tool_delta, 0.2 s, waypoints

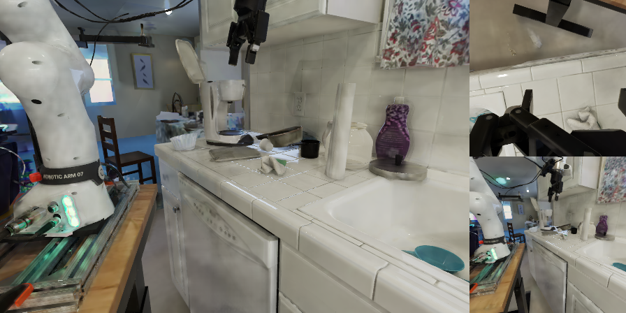R 14 -46 649, -21 98 -7, -43 -2 90, 88. Camera 284, -1 27 96, 100 3 0

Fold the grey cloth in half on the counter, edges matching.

R494511506500499501460
